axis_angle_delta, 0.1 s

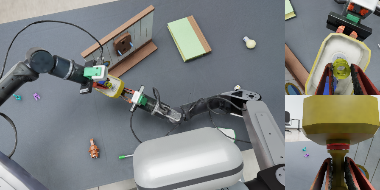R 418 90 206, 63 77 13, 75 -64 17, 14. L 434 131 282, -23 -64 -73, -94 35 -1, 21. Camera 164 69 1029, 26 -7 -96, -25 -97 0

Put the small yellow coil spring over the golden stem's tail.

right position: 0.0 0.0 0.0; rotation: 0.31 -0.78 0.55 0.1; gripper: 0.0
left position: -0.1 -0.3 -0.5; rotation: -0.07 -0.31 0.95 0.4; gripper: 0.1
